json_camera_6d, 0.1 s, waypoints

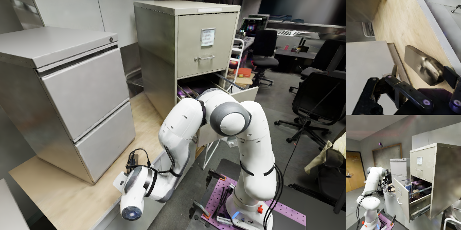R -207 290 909, -19 -15 97, 9 98 17, 87. Camera 839, 0 -80 -60
{"arm": {"position": [-0.207, 0.290, 0.909], "rotation": [0.977, -0.124, 0.176, 0.093, 0.980, 0.175], "gripper": 0.087}}

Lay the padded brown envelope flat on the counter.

{"arm": {"position": [-0.201, 0.298, 0.900], "rotation": [0.974, -0.149, 0.172, 0.159, 0.986, -0.042], "gripper": 0.088}}
